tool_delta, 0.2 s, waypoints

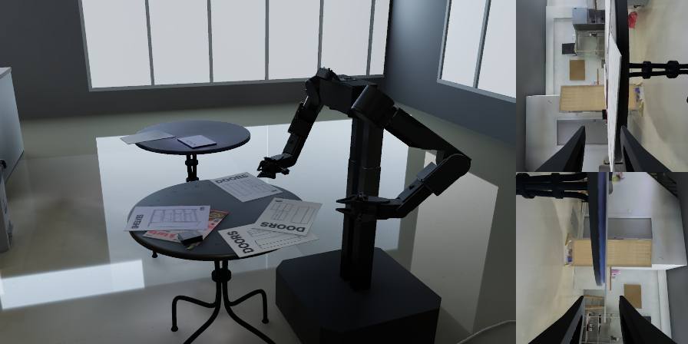R 7 792 2152, -61 4 -79, -2 -100 -4, 31. L 315 766 1717, -98 2 21, 1 100 -2, 31. Camera 791, 0 34 94, 100 0 0

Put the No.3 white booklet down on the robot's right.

R502505512496500500501 L513520504501497498501
